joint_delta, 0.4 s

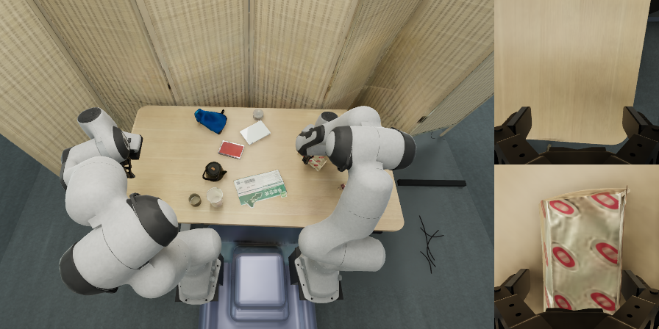R joints -13 26 7 -132 -4 157 -90, 510 -296 13, -2 2 -100, 67 -74 -3, 85. L joints 11 -19 24 -144 10 126 72, 348 496 258, 0 0 -100, -100 -1 0, 85. Camera -141 31 1173, 47 1 -88, -1 -100 -1

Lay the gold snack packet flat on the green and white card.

R513504487498487521517494
